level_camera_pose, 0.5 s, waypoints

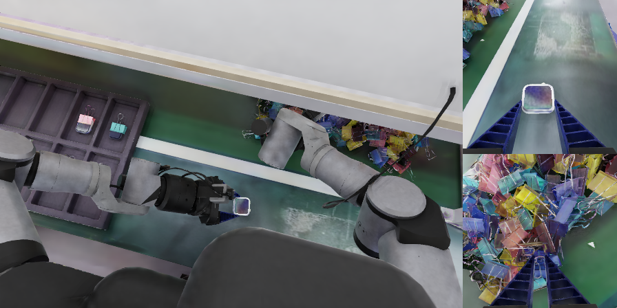R 203 845 365, 36 80 48, 62 17 -76, 18. L 16 830 128, 82 57 -6, -8 1 -100, 50. Camera 876, 0 95 32, 100 0 0
R551711341536580548562517424018 L504707282582557494492501400050

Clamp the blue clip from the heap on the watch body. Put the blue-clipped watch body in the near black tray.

R543710335536580547563517424000 L504707282582557494492501400008
